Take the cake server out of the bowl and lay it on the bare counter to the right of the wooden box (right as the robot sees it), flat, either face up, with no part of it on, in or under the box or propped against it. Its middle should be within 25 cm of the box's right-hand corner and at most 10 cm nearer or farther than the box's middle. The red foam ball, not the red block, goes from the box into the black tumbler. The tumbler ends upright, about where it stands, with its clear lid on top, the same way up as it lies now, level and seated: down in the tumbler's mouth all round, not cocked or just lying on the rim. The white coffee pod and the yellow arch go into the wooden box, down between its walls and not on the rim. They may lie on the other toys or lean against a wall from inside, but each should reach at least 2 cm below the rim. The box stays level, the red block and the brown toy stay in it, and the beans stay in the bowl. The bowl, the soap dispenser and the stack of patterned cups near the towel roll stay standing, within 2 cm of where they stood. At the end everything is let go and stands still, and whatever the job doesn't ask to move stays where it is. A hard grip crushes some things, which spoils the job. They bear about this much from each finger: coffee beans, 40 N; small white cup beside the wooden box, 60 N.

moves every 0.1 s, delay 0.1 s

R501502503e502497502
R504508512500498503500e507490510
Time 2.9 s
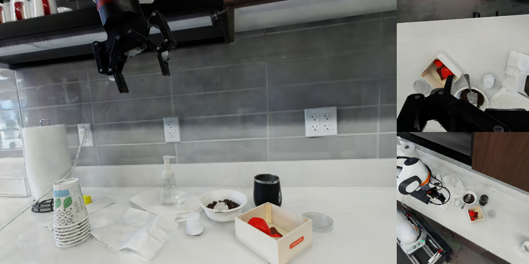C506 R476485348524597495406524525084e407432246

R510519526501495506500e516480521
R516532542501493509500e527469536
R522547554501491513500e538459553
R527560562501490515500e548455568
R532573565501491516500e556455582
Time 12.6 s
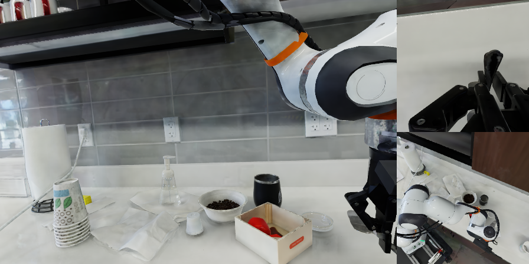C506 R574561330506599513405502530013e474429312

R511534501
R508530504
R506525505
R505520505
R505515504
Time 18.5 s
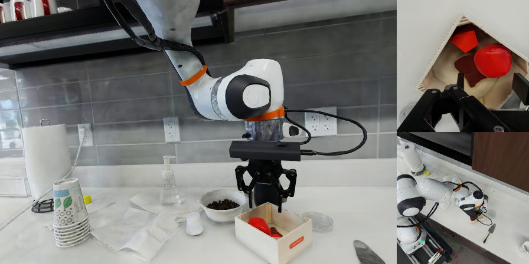C506 R535561375499600501409499541060e458424321

R493509501
R494506500
R494504500
R495502500
R495502500
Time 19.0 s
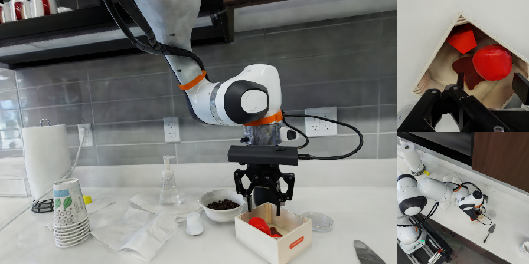C506 R534562376499600501409499541060e458425323

R495502499
R495502499
R496501499
R497500499
R499499498
R500499498
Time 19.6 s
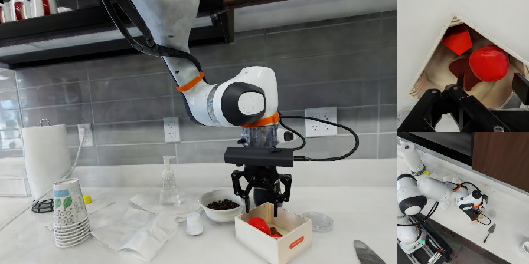C506 R533563376500600500410499543060e458425323

R501498498
R501498498
R500498499
hold
hold
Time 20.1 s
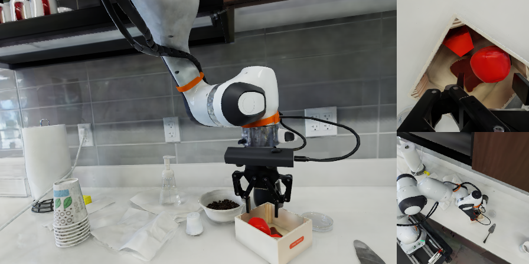C506 R533563376500600500410500543060e457425323

hold
hold
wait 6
R499508501499502500500
R498515502499504500500
R497522503500503500500
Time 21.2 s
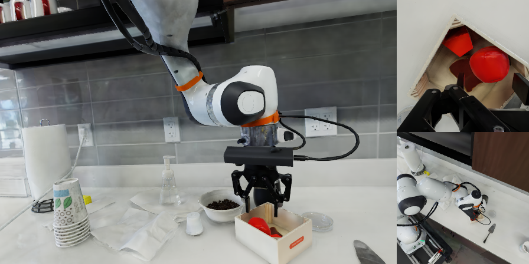C506 R532563375500600500410500543060e457425323

R498526505
R499525506
R500523506
R501520505
R502518504
